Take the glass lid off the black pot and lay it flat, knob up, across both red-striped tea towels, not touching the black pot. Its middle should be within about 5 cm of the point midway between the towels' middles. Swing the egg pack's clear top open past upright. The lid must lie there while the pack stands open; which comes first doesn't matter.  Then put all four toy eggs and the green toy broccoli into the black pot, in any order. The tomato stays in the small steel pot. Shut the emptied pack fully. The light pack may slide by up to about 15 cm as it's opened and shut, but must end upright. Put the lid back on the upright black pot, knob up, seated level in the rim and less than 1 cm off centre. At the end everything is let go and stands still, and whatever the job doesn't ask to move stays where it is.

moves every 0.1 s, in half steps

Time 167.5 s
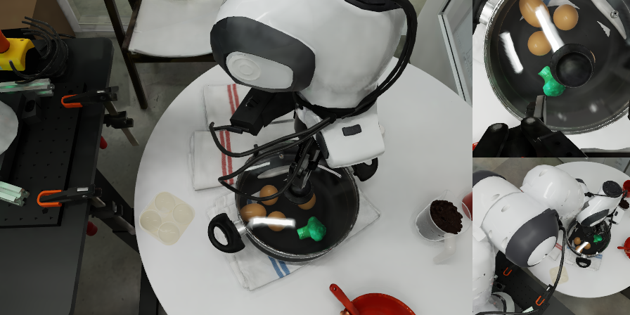C563 R529634315500600500551500586072e443492334

R492486500
R497490500
hold
hold
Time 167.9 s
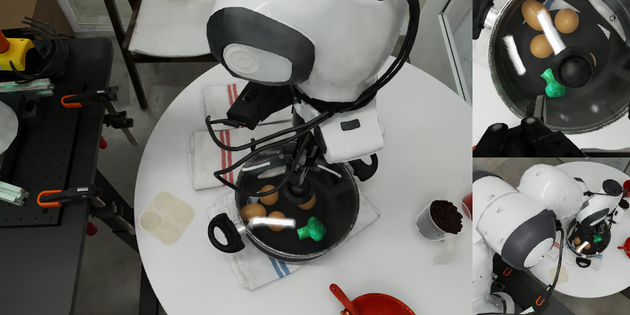C563 R528632315499600500552500585072e442491334

R501504499
R503506500
R503504500
R503504500
R503504500
R503504500
R503504500
R503504500
R503504500
R503504500
R503504500
R506504500
R506502500
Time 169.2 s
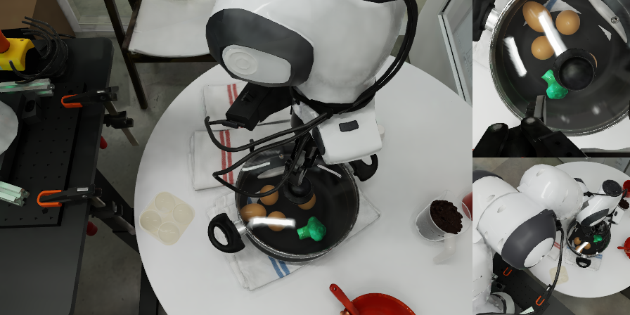C563 R528633315499600500552500585072e442491334

R506500500
R506500500
R506500500
R506500500
hold
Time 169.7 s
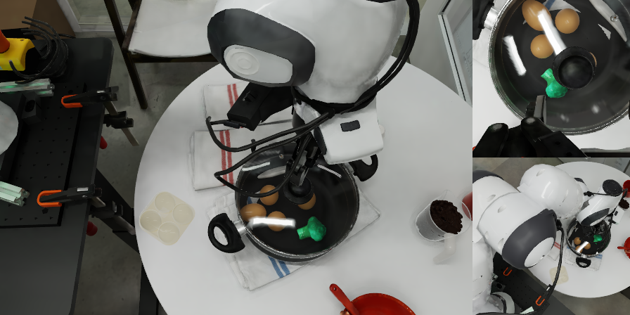C563 R528633315499600500552500585072e442491334

hold
hold
hold
hold
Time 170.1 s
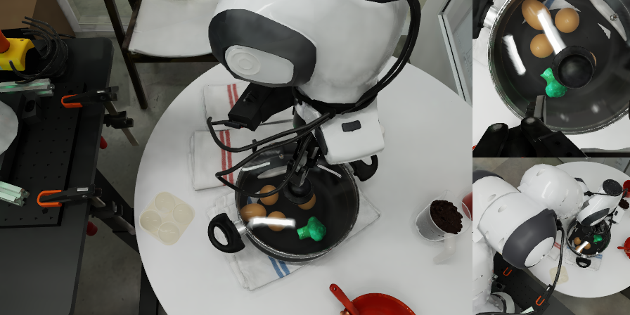C563 R529633315499600500552500585072e442491334

hold
hold
hold
hold
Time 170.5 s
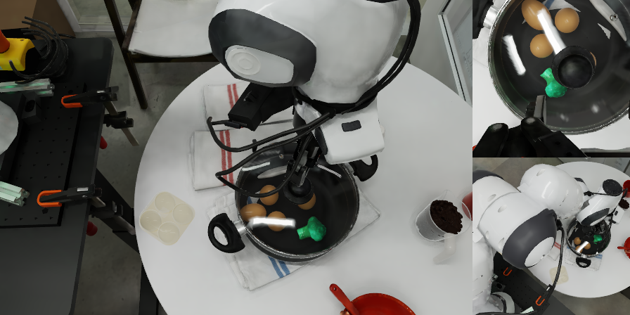C563 R529633315499600500552500585072e442491334

hold
hold
hold
hold
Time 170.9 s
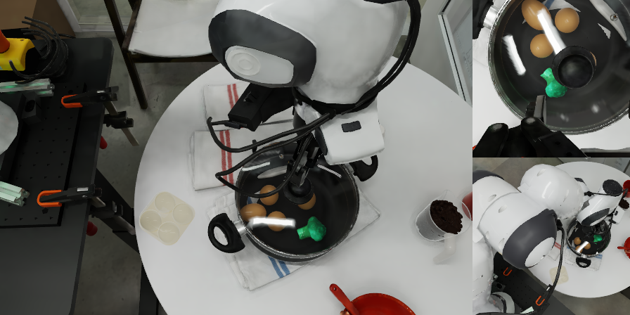C563 R529633315499600500552500585072e442491334

done
